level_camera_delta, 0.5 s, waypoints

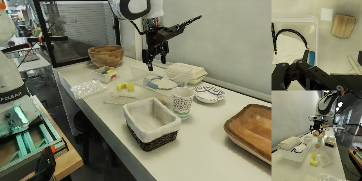R 89 238 701, 10 99 8, -74 13 -66, 86. Camera 407, -2 45 89, 100 5 0

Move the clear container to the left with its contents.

R511503535499500502499
